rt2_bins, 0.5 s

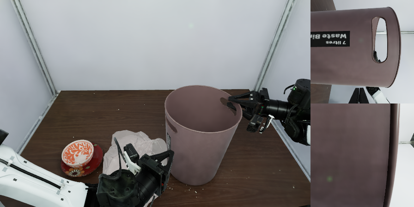R 303 -238 278, 31 95 0, 2 0 100, 21. L 145 -36 225, 80 -61 -1, 0 -1 100, 0. Camera -174 1 661, 78 0 -63, 0 -100 -1

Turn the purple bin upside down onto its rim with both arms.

0 146 121 174 134 146 127 255 128 128 128 128 128 128 255
